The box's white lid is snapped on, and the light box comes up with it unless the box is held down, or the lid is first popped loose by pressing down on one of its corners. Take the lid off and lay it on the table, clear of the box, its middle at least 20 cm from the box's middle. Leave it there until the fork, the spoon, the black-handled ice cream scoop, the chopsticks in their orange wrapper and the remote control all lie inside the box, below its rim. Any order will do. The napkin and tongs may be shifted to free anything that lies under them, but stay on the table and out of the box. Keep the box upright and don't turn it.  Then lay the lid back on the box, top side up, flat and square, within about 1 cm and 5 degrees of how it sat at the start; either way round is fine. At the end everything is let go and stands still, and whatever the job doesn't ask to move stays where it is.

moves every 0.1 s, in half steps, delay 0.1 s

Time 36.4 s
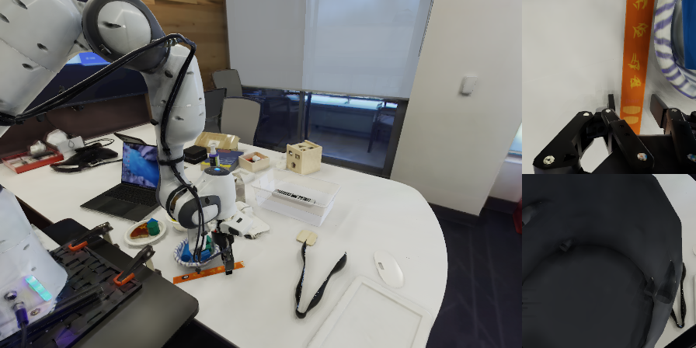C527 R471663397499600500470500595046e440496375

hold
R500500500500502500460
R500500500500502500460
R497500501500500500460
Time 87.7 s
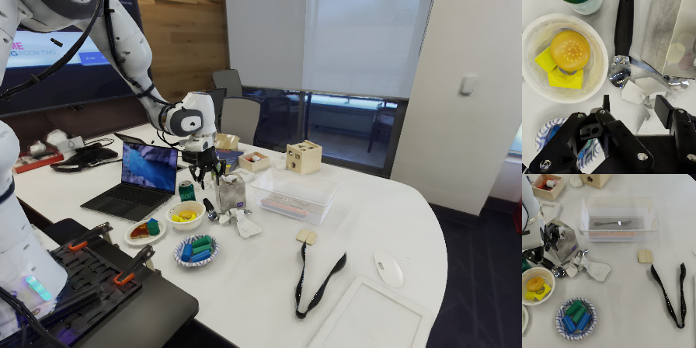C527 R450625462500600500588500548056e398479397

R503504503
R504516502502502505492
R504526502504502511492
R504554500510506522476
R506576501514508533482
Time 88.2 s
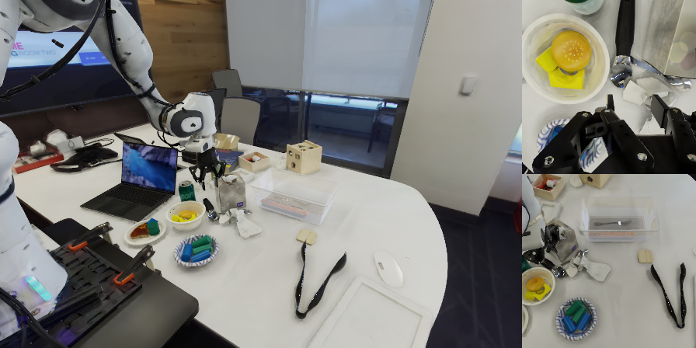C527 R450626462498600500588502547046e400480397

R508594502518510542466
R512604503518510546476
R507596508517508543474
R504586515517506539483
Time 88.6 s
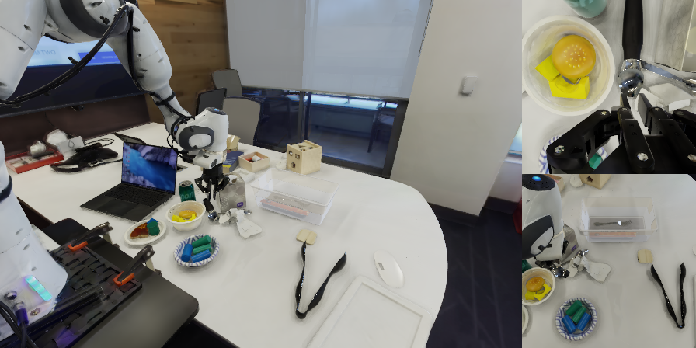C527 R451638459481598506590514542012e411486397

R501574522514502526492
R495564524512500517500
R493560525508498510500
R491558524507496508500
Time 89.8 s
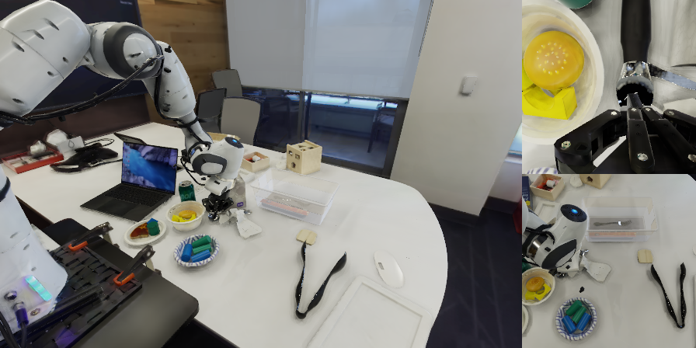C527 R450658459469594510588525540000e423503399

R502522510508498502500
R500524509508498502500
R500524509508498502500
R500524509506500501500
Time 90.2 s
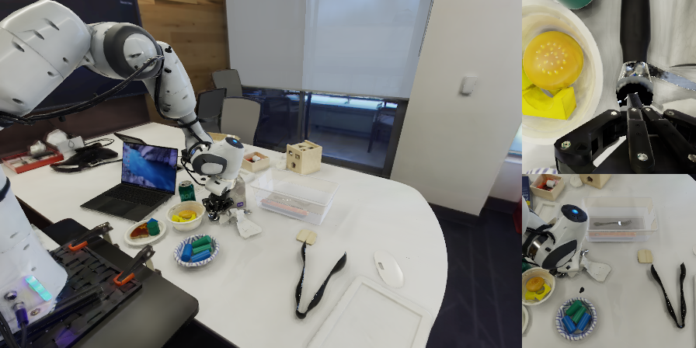C527 R450658460469594511588525541000e423503399

R500524509506500501500
R500524509506500501500
R500524509505500503500
R499524506
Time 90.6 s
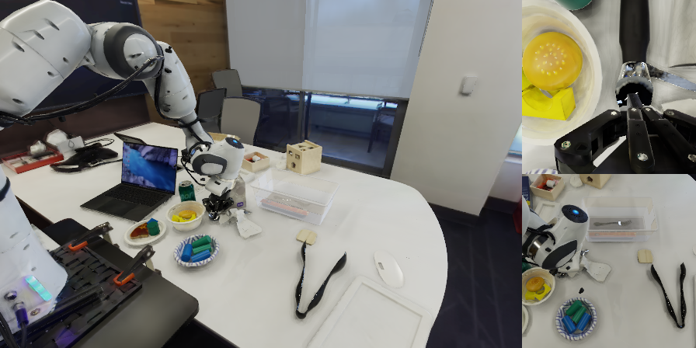C527 R451658460469594512588524540000e423504399

R497524505
R496524505
R495524502
R493524501
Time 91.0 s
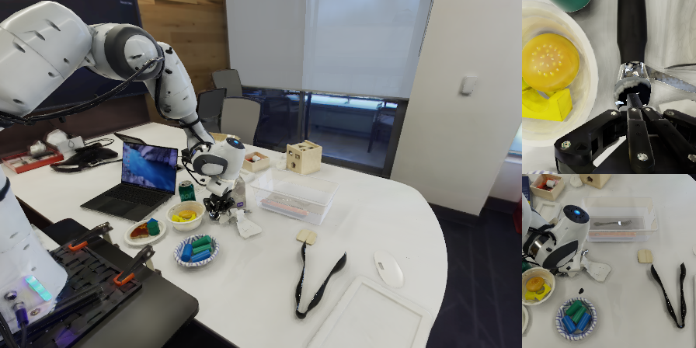C527 R451658460469594513588524540000e424504399

R493524501
R493524501
R493524501
R495518496
R499512488
R502512481
R505512476
R505512471
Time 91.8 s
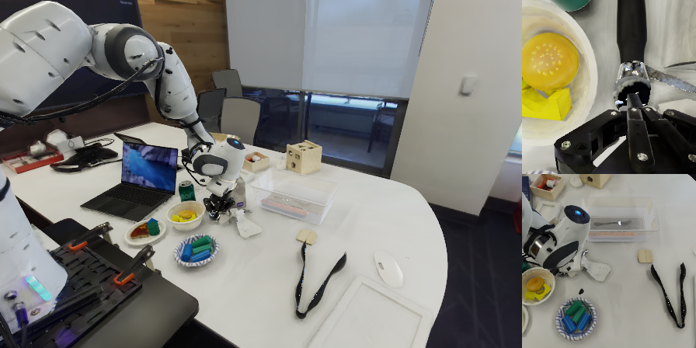C527 R452658460469594513588524541000e424504399

R503510470
R501508470
R499506469
R497506468
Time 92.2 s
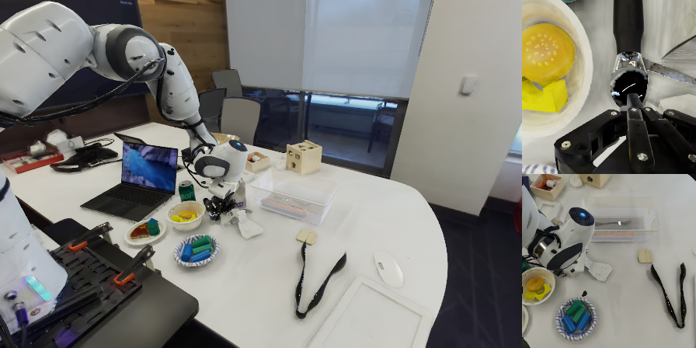C527 R454659458469594513588524541000e425504398

R496504471
R494504475
R492502479
R491502482
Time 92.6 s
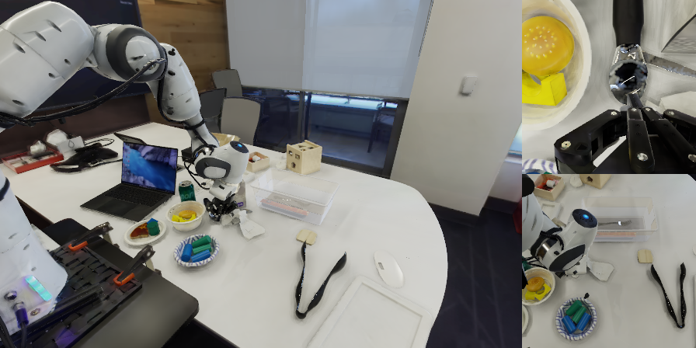C527 R455659456468594513588524541000e426504398

R490502484
R490502484
R491500485
R492500488
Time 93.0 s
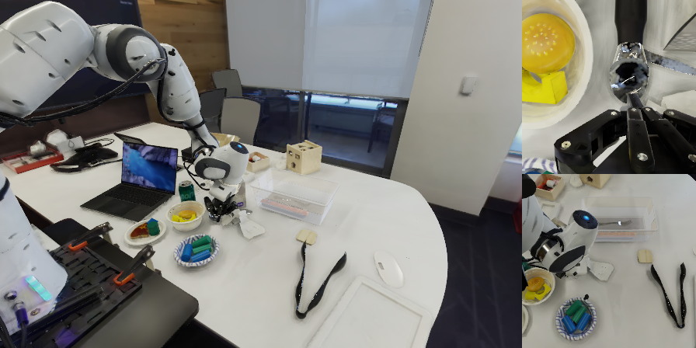C527 R454660456468594514588524541000e426504398

R492498488
R492498490
R493498490
R493498492
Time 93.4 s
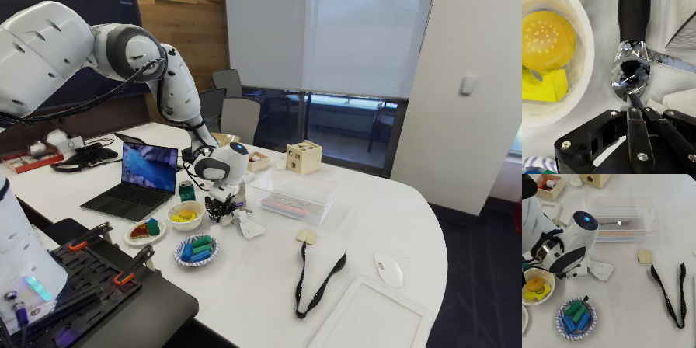C527 R454660455468594514588524541000e426504397

R494498495
R495498496
hold
hold
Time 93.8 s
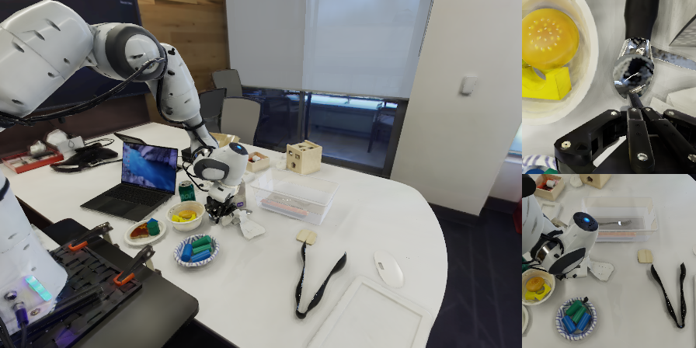C527 R453660454468594513588524541000e426504397

hold
hold
R501496503
R501496503
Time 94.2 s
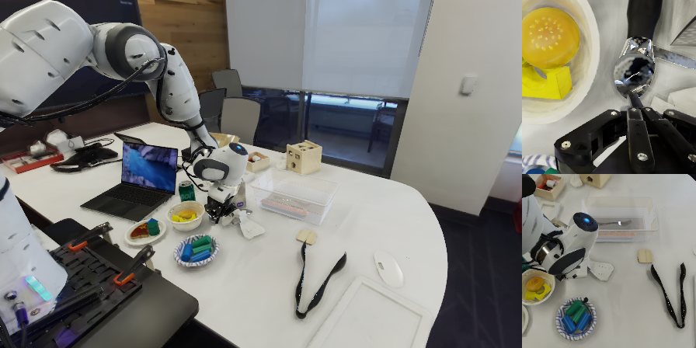C527 R453660454468594513588524541000e426504397

R501496503
R501496503
R501496503
R501496503
R501496503
R501496503
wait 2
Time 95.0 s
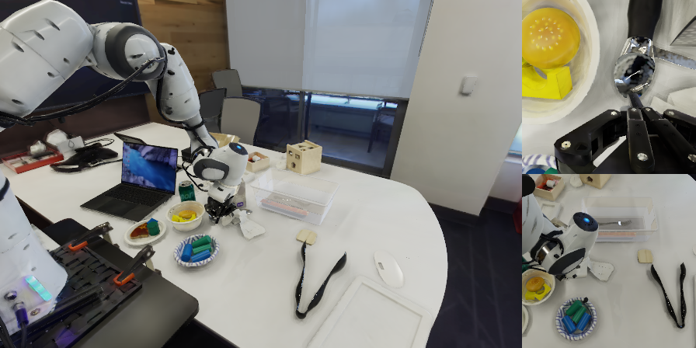C527 R453660454468594513588524541000e426504397

hold
hold
hold
hold
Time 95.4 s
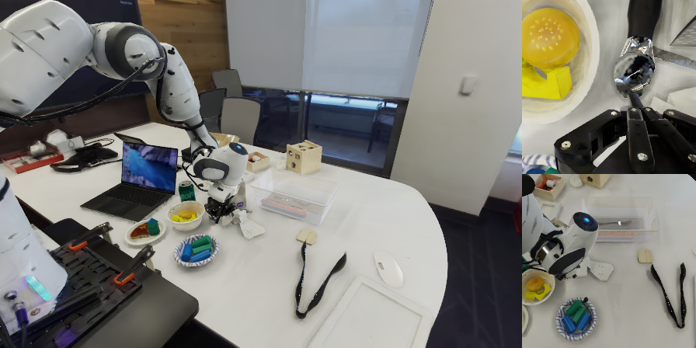C527 R453660454468594513588524541000e426504397

hold
R499492502
R499484502
R501478503501496498500
R501472503501492498500
R502460505504466491500
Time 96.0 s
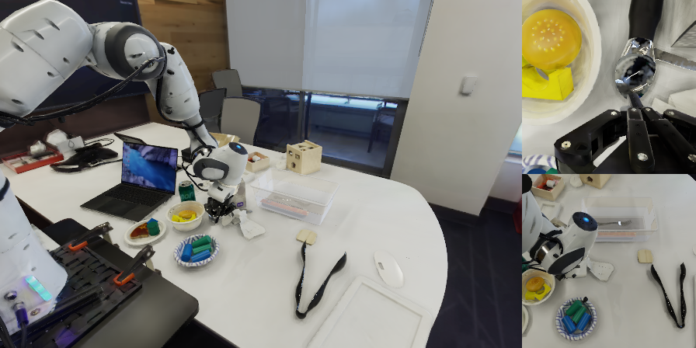C527 R453659454468594513587524542000e425503397

R504450506507440485500
R504442506507416479500
R501436507508402477500
R501436507507394475500
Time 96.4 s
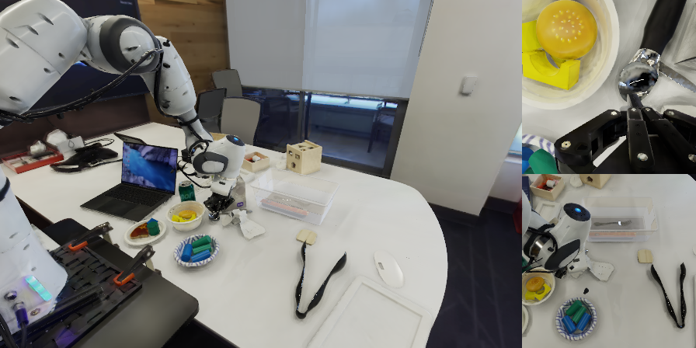C527 R452655456471595508573517566000e423500398

R501436507508392473500
R501440507510390474500
R502444510511390472500
R501448522513396473500
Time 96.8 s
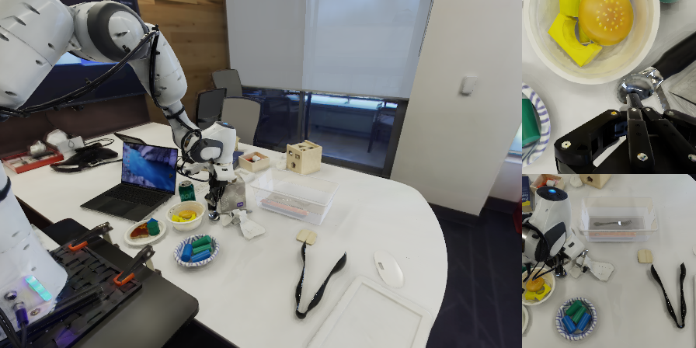C527 R451647459480598499529507595000e418494398

R496452533512404475500
R479462565510424478500
R463472593508442484500
R452484617507456485500
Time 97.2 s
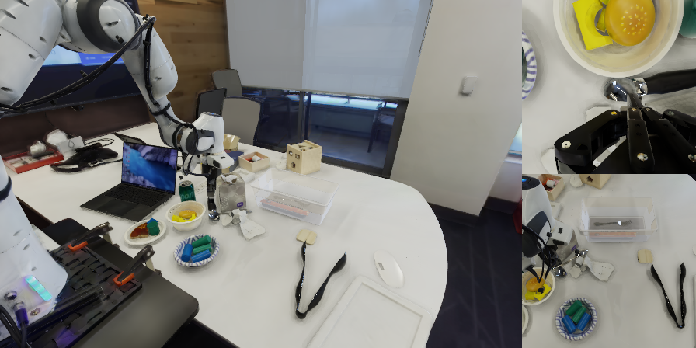C527 R448642464490599497485501599000e413491399

R451494634506462487500
R455506640506466487500
R459516640503468488500
R470522627502472490500
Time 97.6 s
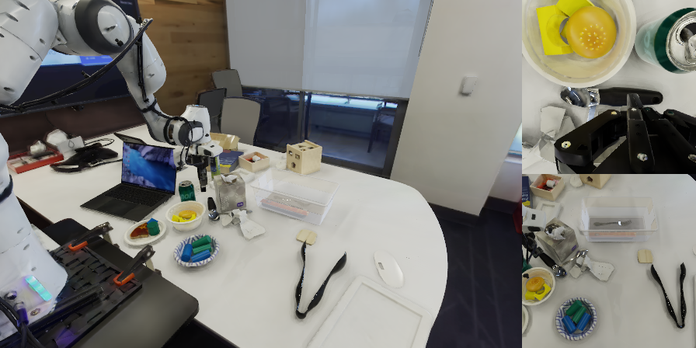C527 R437639481495600499466499594000e406493404

R477522617502476490500
R493520591502482492500
R502516572502488492500
R513514548501492494500
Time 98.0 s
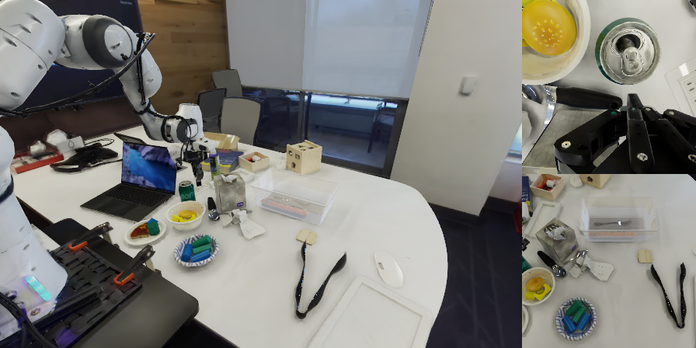C527 R430640495498600500455499589000e402499409

R520510533501496494500
R522508523
R520504518
R519504516
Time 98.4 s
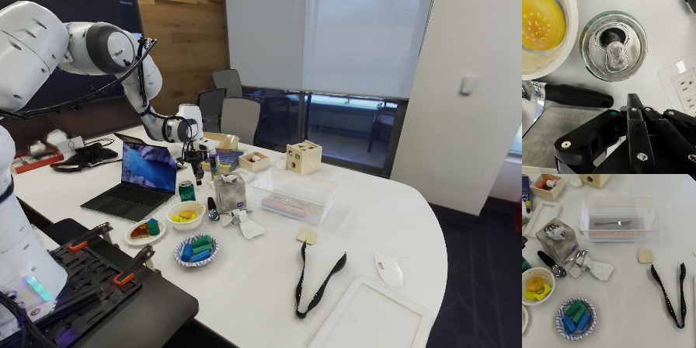C527 R429641498498600500454499589000e401502411

R519504516
R516504514
R510504511
R506504507
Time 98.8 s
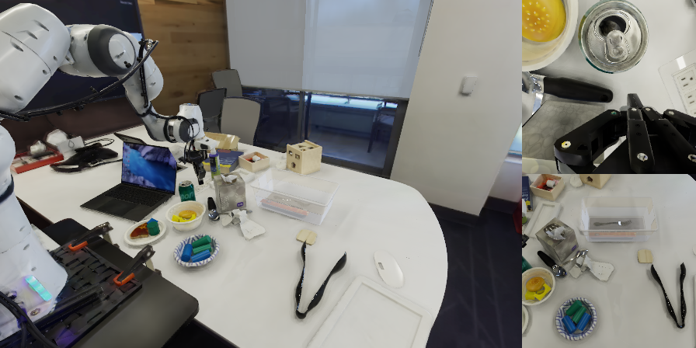C527 R431642499500600500452500588000e402503411

hold
hold
hold
R499496497
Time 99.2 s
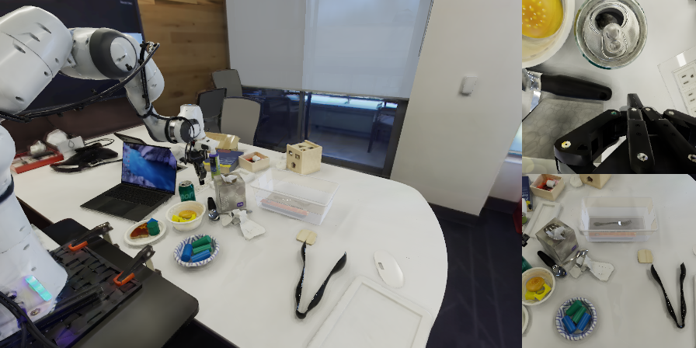C527 R432642500501600500452501588000e402505411

R499496497
R497496497
R497496497
R497496497
R497496497
R497496497
R504508502503504499500
R509518509505508494500
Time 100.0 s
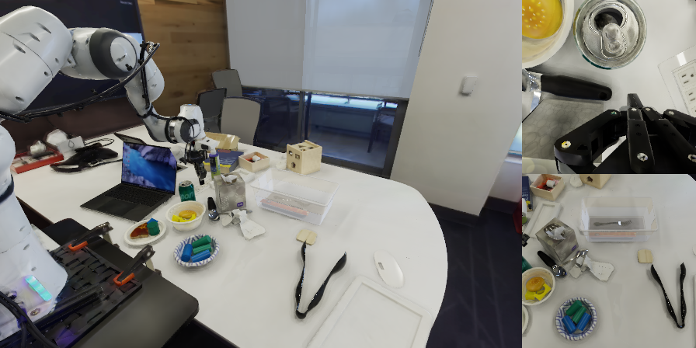C527 R432642500501600500453501588000e402505411

R518538517509516486500
R528556526509522480500
R525570527509518480500
R519576531508512484500
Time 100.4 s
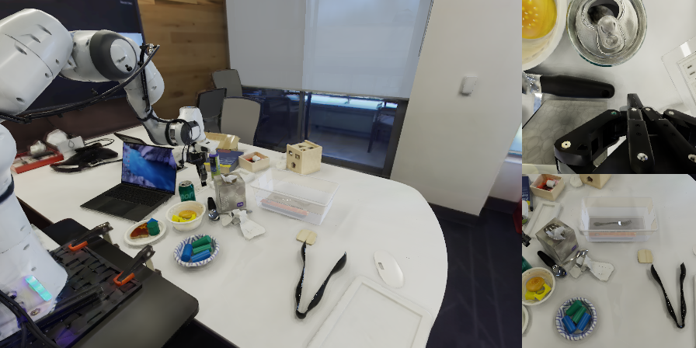C527 R434645500505600501461501592000e401507412

R513576530508506488500
R513574528506502492500
R516568518506500492500
R517562510507500494500
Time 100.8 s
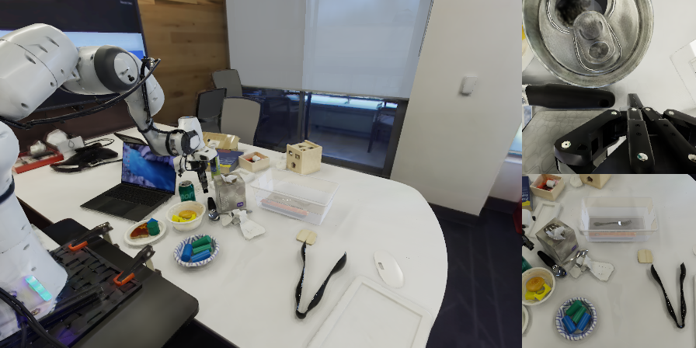C527 R435655501509600502465502594000e399515415

R521546492507500494500
R524530476506498496500
R528516462504498495500
R528506449
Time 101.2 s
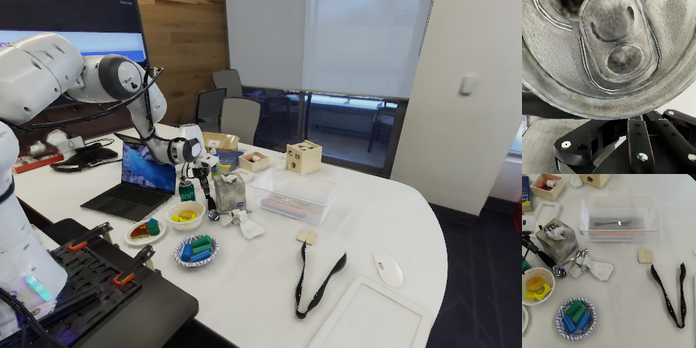C527 R437661500510599503465501594000e400519416

R529502438
R526496430
R525492423
R524492421
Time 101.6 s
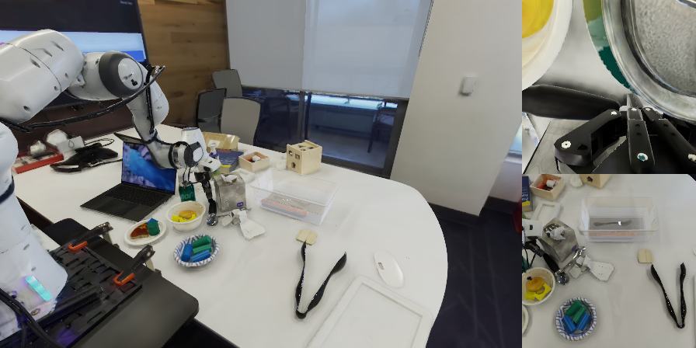C527 R441663493512599504467501594000e402517415

R524492419
R523492418
R522492420
R522492420
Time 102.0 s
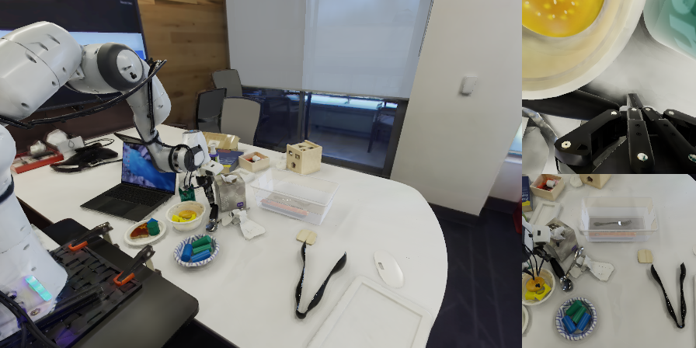C527 R445662484512599503467501594000e404513413

R522492420
R522492420
R522486424
R522480429
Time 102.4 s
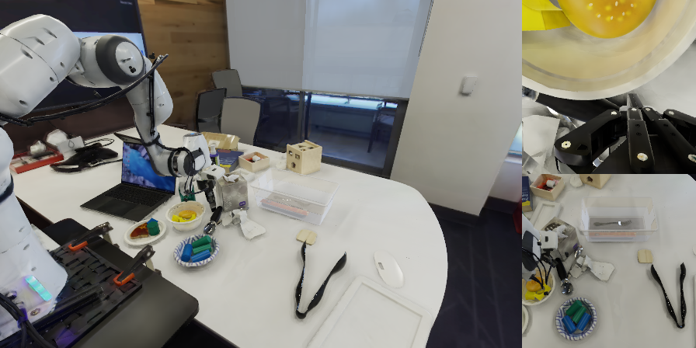C527 R448662475512599503467501594000e407509411

R515450448
R509422467503494499500
R512404459504520500500
R516396441505544503500
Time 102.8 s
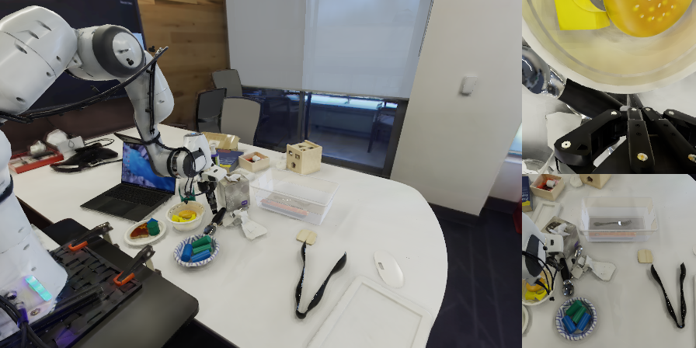C527 R450659469511599503467501595000e408503408

R523408412504570506500
R524420392503586508500
R517442402505598509514
R508462420505604509512
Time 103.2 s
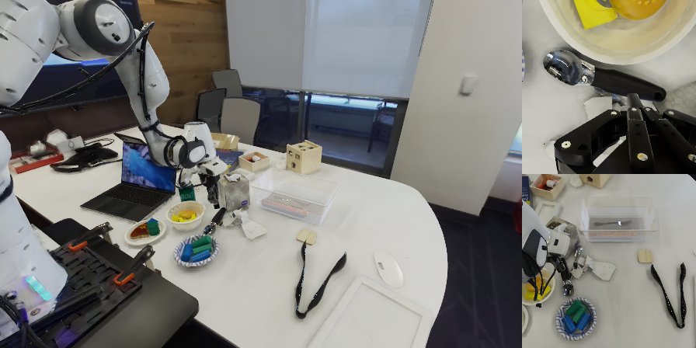C527 R455647459511599502499498600002e407493404

R499478440505610509522
R497486454505612509513
R498492462505614509525
R501496465505614509516
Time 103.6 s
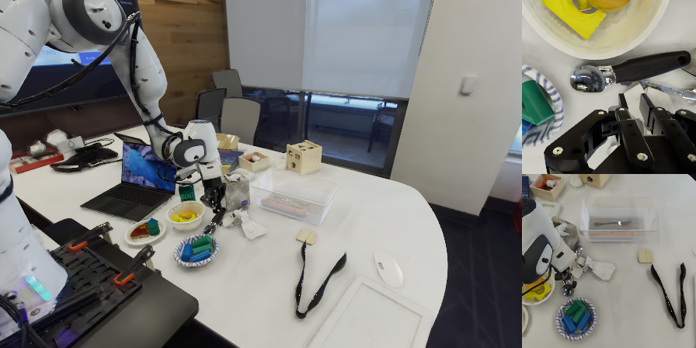C527 R457645451506600499551498586025e406489401

R502496468504608506520
R504498469504602506511
R503498475503580503514
R502500481503560503506
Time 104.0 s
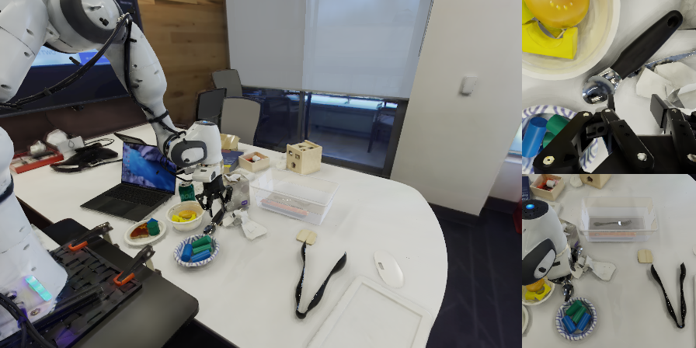C527 R457646446501600499588500548048e405489402

R501498487502536501500
R502498492503520499500
R501498494501512498500
R501498494501508498500
